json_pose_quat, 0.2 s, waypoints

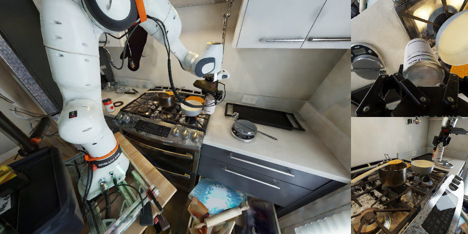R 643 -166 204, 23 -1 -97, 14 99 2, 77. Camera -13 -456 570, 58 56 -59, 68 -73 -2
{"arm": {"position": [0.643, -0.166, 0.204], "rotation": [0.116, 0.072, 0.991, 0.003], "gripper": 0.077}}

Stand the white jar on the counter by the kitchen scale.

{"arm": {"position": [0.684, -0.224, 0.152], "rotation": [0.116, 0.095, 0.989, -0.012], "gripper": 0.037}}
